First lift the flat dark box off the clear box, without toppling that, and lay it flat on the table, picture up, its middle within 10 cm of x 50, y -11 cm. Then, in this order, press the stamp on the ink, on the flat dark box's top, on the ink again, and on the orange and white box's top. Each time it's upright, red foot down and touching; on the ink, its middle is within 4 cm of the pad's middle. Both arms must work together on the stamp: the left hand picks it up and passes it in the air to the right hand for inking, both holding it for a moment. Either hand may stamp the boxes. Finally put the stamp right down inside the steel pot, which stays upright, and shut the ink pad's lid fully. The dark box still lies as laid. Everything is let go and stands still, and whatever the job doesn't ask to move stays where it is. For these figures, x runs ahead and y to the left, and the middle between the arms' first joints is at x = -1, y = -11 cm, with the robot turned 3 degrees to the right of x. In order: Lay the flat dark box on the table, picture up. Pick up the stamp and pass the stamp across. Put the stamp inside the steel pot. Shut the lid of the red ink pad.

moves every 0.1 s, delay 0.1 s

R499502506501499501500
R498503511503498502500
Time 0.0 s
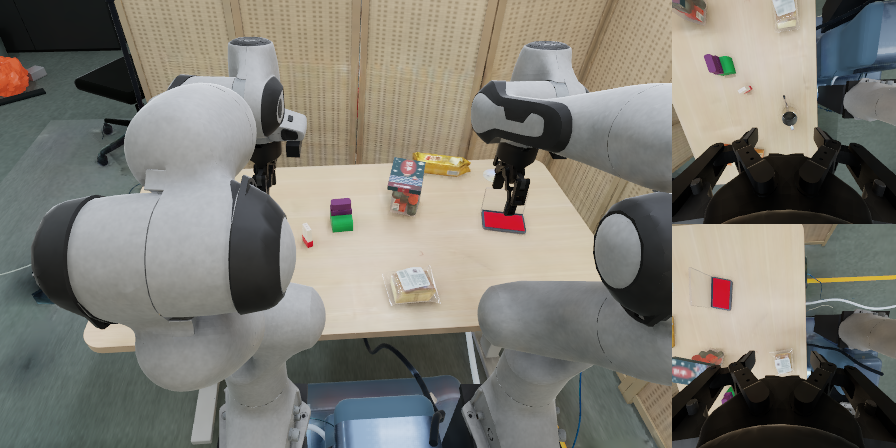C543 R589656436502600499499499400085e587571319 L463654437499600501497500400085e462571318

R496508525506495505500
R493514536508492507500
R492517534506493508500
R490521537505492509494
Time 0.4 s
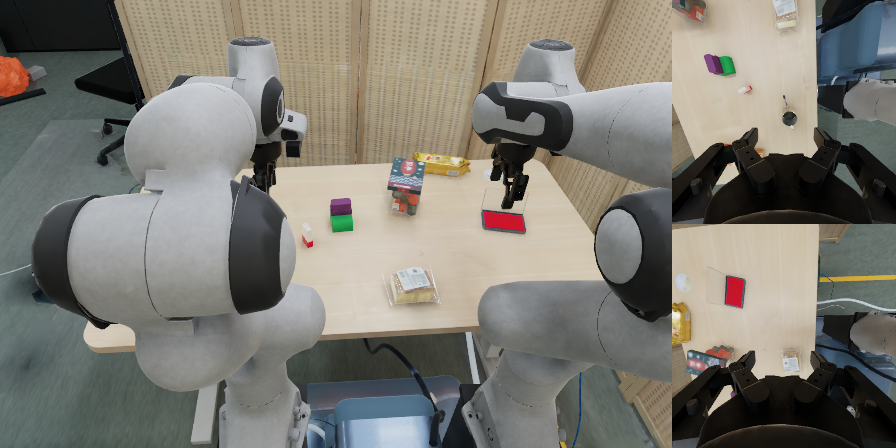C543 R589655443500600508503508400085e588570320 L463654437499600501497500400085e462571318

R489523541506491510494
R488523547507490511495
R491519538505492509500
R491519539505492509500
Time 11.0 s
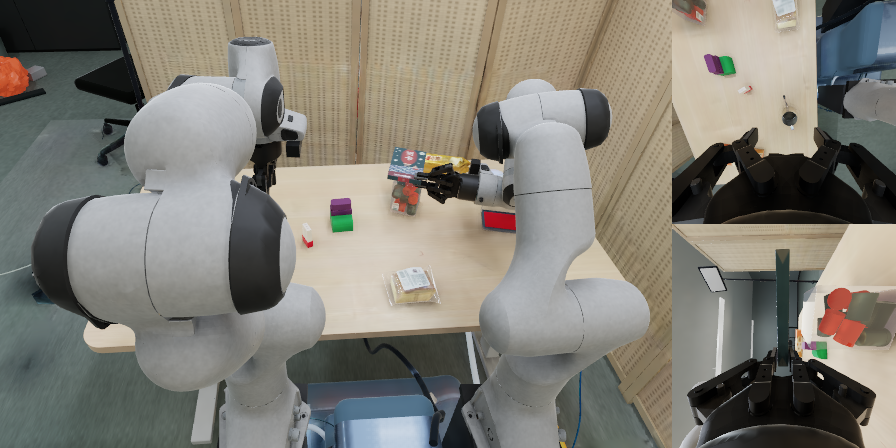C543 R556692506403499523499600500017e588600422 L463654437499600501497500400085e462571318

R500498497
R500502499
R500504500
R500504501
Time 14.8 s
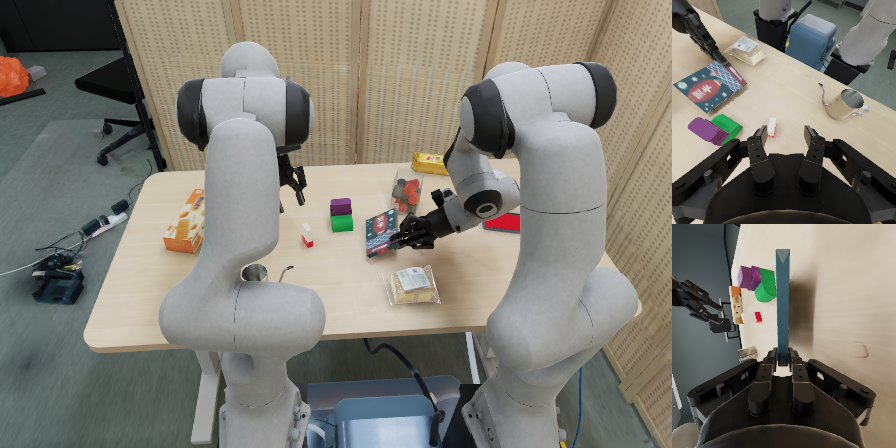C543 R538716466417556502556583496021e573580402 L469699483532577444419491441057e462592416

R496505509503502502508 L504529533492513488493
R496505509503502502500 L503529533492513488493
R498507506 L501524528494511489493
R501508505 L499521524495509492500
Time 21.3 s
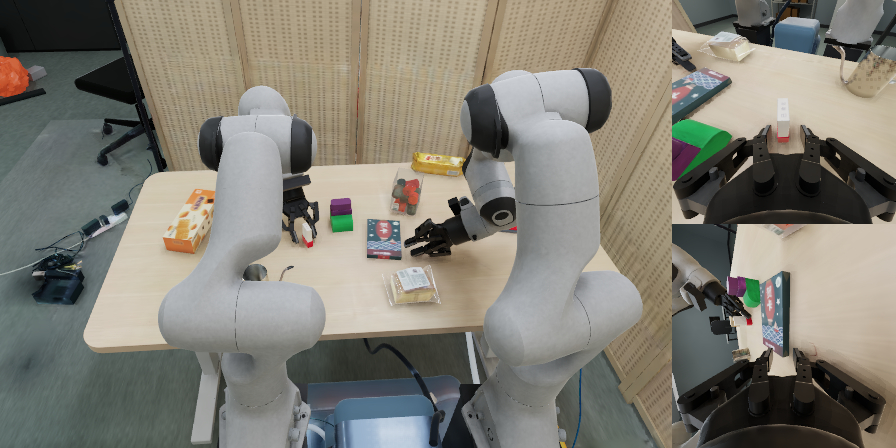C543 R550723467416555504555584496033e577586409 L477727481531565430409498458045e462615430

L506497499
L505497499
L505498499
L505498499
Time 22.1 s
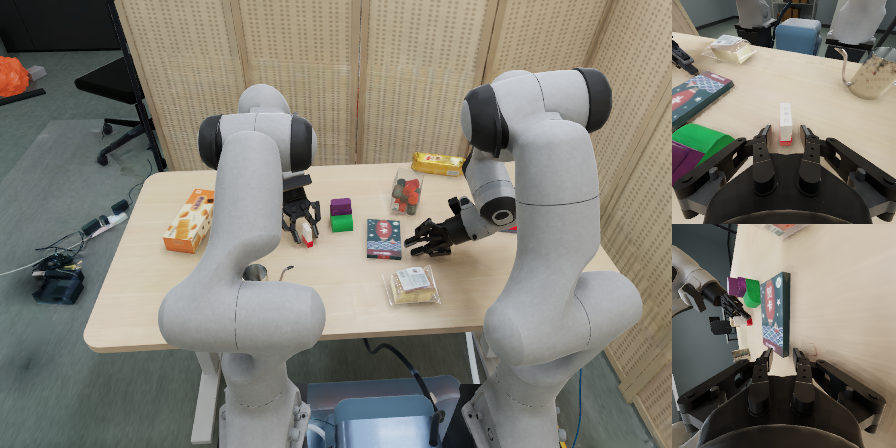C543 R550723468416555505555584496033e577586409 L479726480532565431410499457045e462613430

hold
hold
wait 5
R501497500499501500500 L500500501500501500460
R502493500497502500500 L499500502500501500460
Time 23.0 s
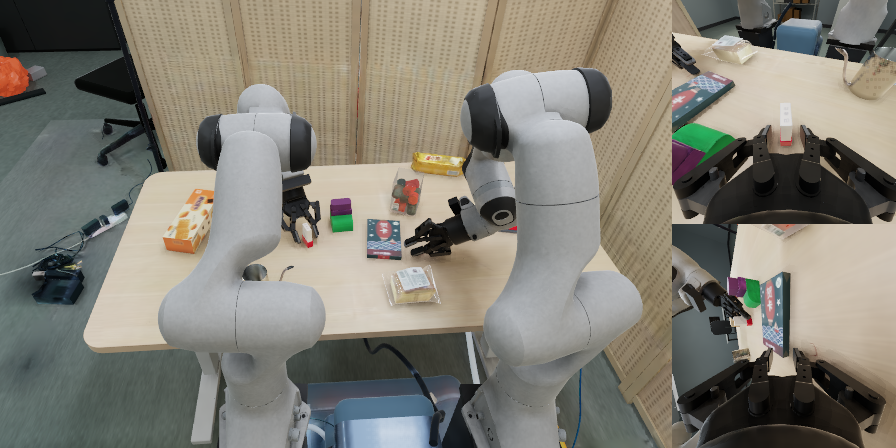C543 R550723468416555505555584496033e577585409 L479726480533564431410500457044e462613430

R503482499494505500500 L498500502500500500460
R504473499490508500500 L498500502500500500473
R502465499487512499500 L498500502500500500484
R500460498484515499500 L499500502500500500483
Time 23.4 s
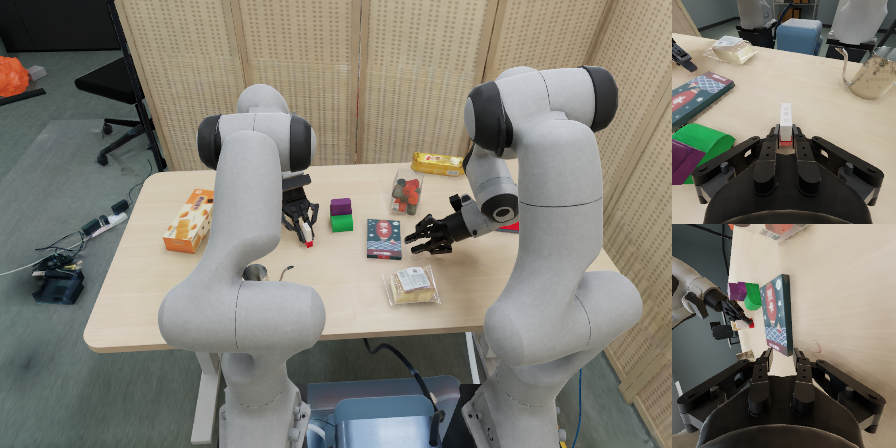C543 R550720468417555505554583486033e577583406 L479726480533564431410500457017e462613430

R493463496483516499500 L499500502500501500483
R488467495482516499500 L500500502
R484473494481516499500 L500495502500499500490
R483478494481516499500 L500491502500497500490
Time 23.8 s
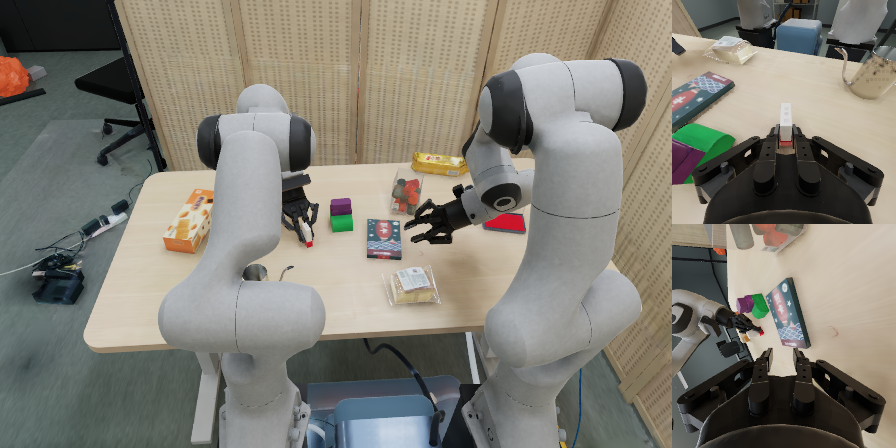C543 R548709469419558509551577463033e579576397 L478726481533564431410500457017e462613430

R483480495481516499500 L501479501500492500490
R482481495481516499500 L503468499499487500490
R482481496481516499506 L508461494498481501490
R482480496481517499506 L513457488498476502490
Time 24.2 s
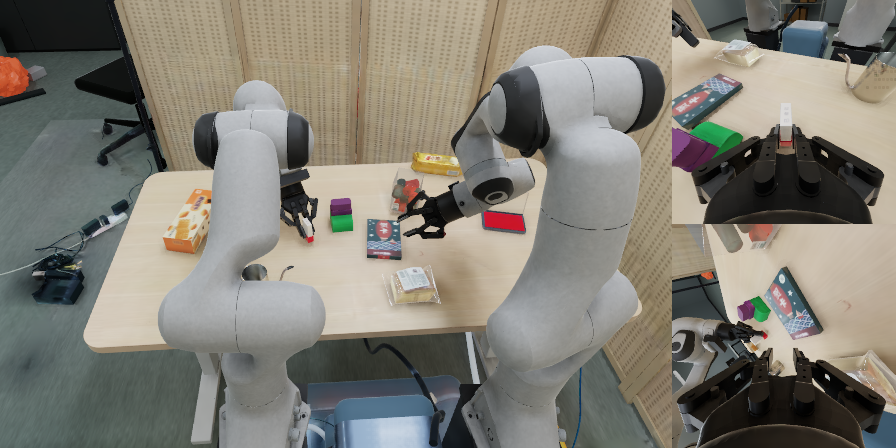C543 R543703468421561510543566439033e580571389 L479722483539565434413502451017e461610428

R482480496481517499506 L519463482498474502490
R482479496481516499500 L523470478498473502490
R482479496481516499500 L527477474498473502490
R482480496481516499500 L528481472498473503490
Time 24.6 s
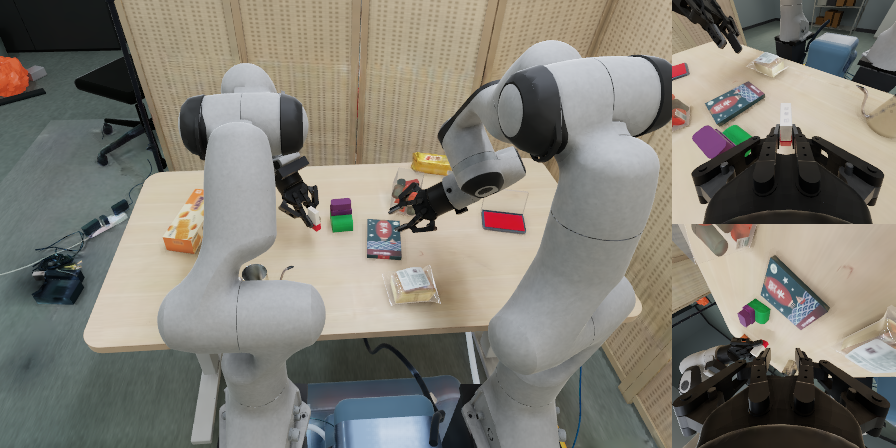C543 R537697468424564512531551420039e580568382 L485711481555564446428503431017e459598421

R482480496481516499500 L529482472498473503490
R482481496481516499500 L530482473498473503490
R482481496481516499500 L530481473498473503490
R482481496481516499500 L530481473498473503490
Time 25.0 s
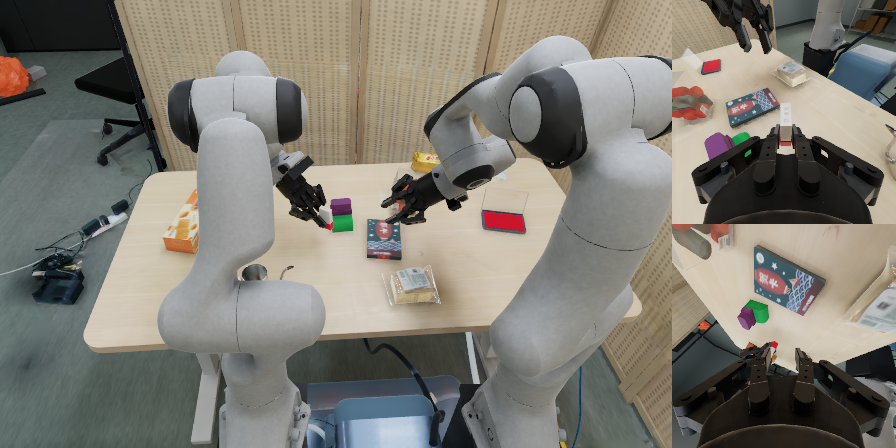C543 R531691468427567511517533407039e581566377 L494706477567563462449503414017e460587412

R482482496481516499505 L530482474498475502490
R484484497483515500505 L529484476498477502490
R487488498486511500500 L523487480498482502490
R490491499489509500500 L520490484497486503490
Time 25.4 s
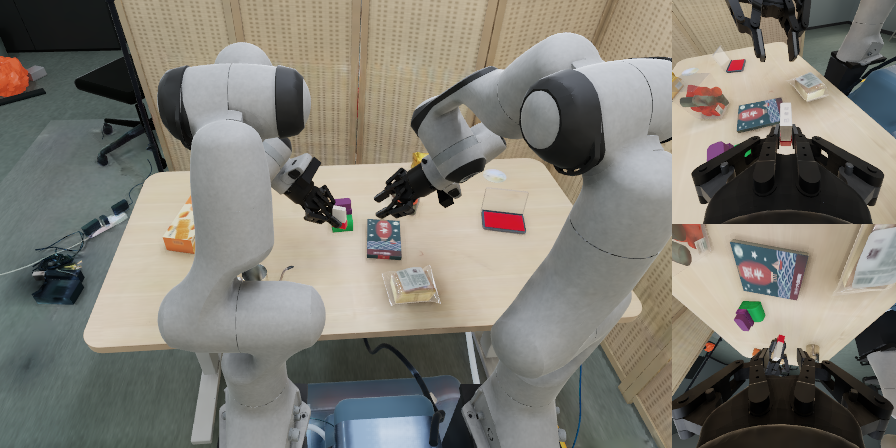C543 R525685467429570510501515401044e583565372 L503702472575563479471503404017e462577401

R493494500491507499500 L518493488498489502490
R494495502493506499500 L516494491498491502490
R494496502494504499500 L515496492498492502490
R494496502495503500500 L513496493498493501490
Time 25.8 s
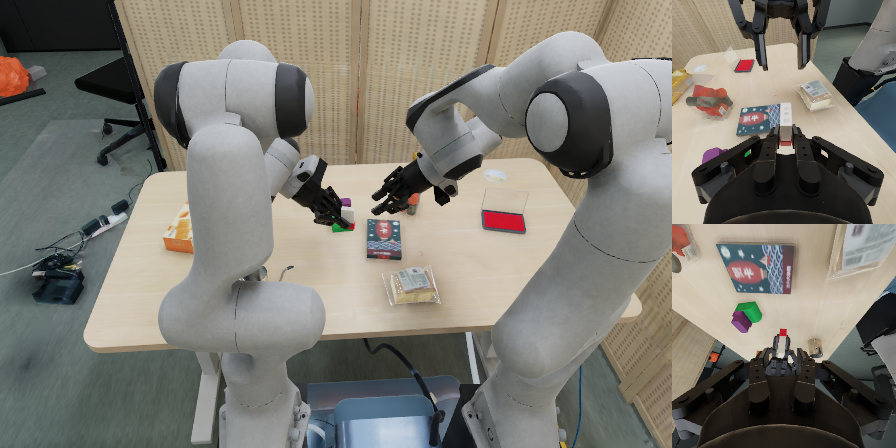C543 R523682466430571509493506400044e583565371 L508700469576564486481502402017e464574395

R495498502496502500500 L509497494498495501490
R496498502497502500500 L509497495498495501490
R496498502497502500500 L509497496499495501490
R495498501497502500500 L511497496499496501490
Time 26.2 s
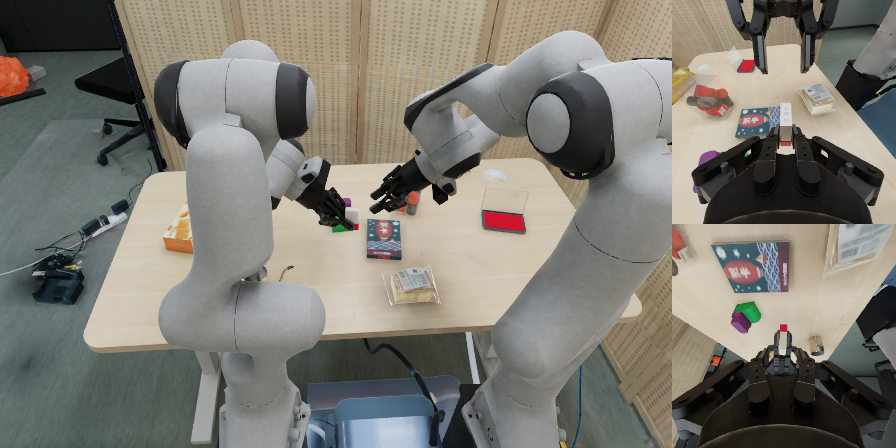C543 R522682466431571509490502401044e583565370 L510700469577563489485501401017e464573394

R495498501 L510497495499497501490
R496499502 L508497496499497501490
R497499502 L505497496498497502490
R498500502 L504497497498498502490
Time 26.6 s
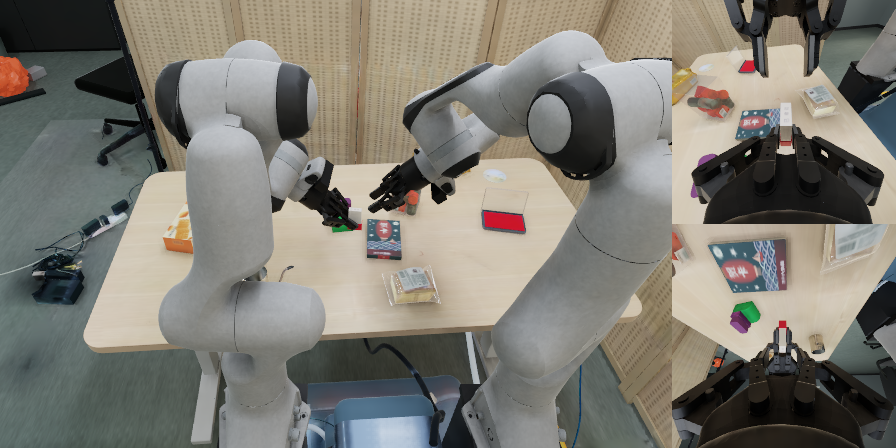C543 R522681466431571509488501401044e583565370 L512700468577563490486501401017e465573393

R498500502 L503497497
R498500502 L503498497
R498500502 L502498496
R499501501 L501499497
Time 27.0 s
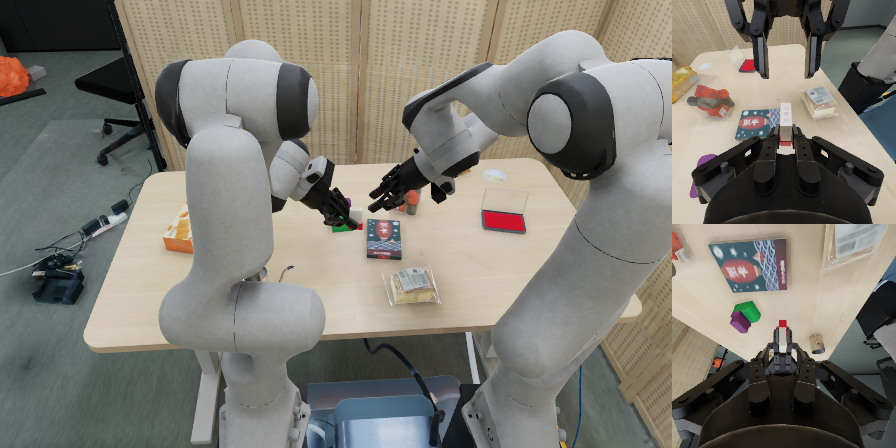C543 R521681466431572509488501401044e583565370 L513699468576564491488500401017e465572392

L500499498
R500502501
R500502501
R500502501
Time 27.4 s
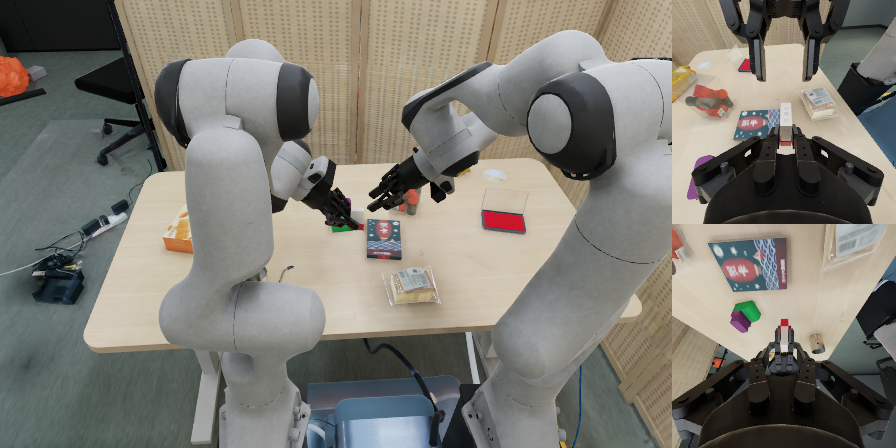C543 R521680466431572509488501401044e583565370 L513699467576565491488500401017e465572391

R500502501
R500502501
R500502501
R500502501
R500502501
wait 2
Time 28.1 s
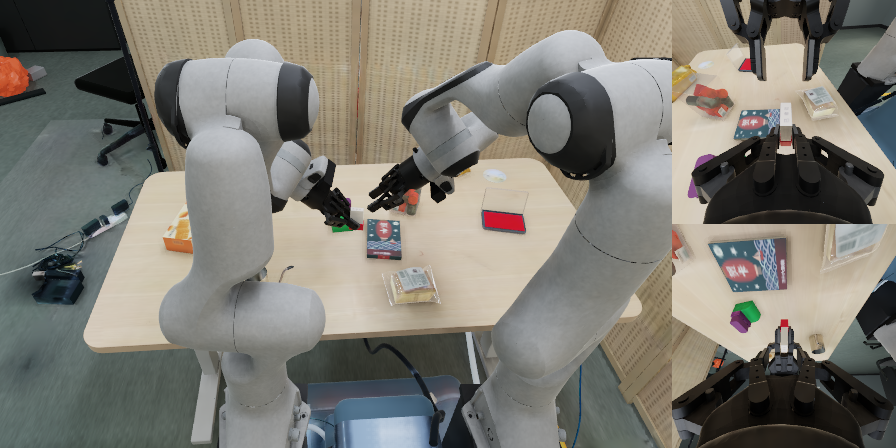C543 R521681466431572509488500401044e583565370 L513699467576565491488500401017e465572391

hold
hold
hold
hold
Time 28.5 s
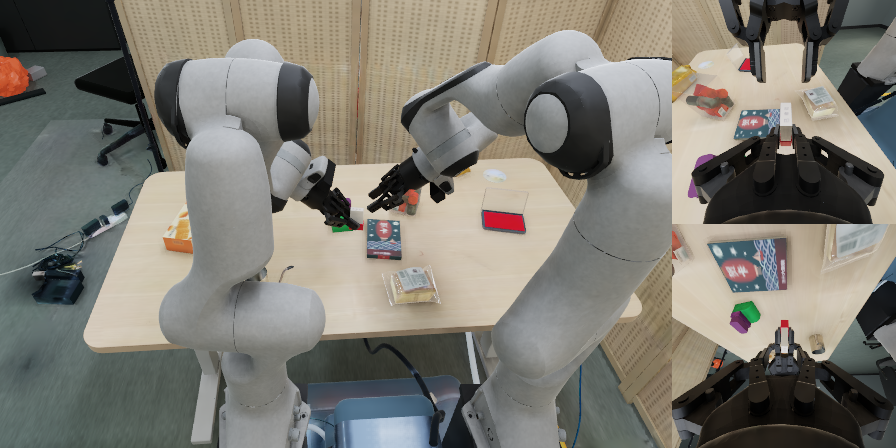C543 R521681467431572508488500401044e583565371 L513699467576565491488500401017e465572391

hold
R498501499
R496503499
R491508499
R486512500
R483515501
R482515503
R483514504
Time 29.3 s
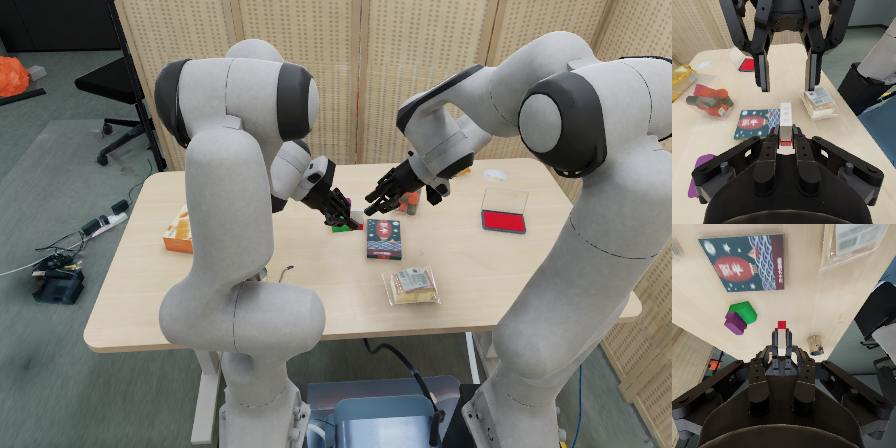C543 R518684466431572506490498401044e581565373 L513699467576565491488500401017e465572391

R486511505
R489509505503502500500
R490508506503502500500
R490507505503502501500
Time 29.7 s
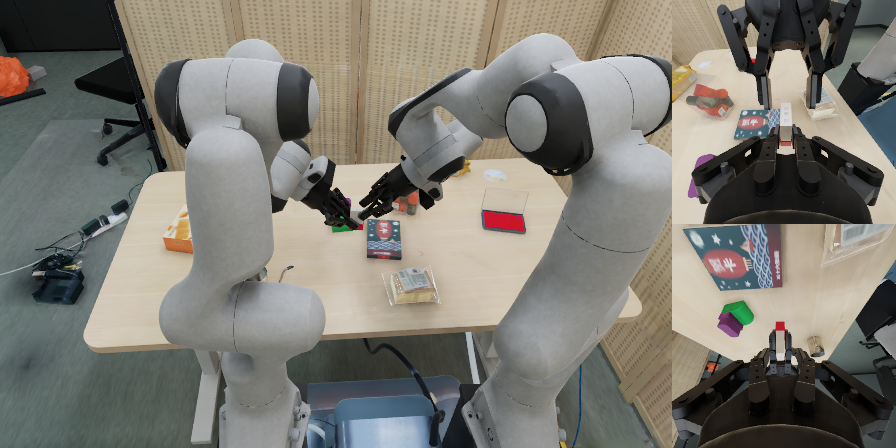C543 R515687466432573505490497401044e578566376 L513699467576565491488500401017e465572391

R492506505503502501500
R493505505504502501500
R493505505504502501500
R494504504504502501495
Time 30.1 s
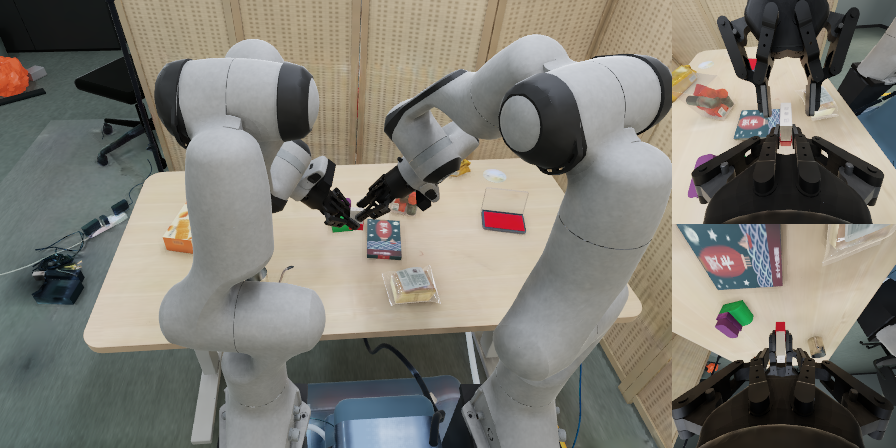C543 R514689466432573505490497401044e577567377 L513699467576565491488500401017e465572391

R495503504504501501495
R496502504504501501489
R496501504503502501494
R496501503503502501488
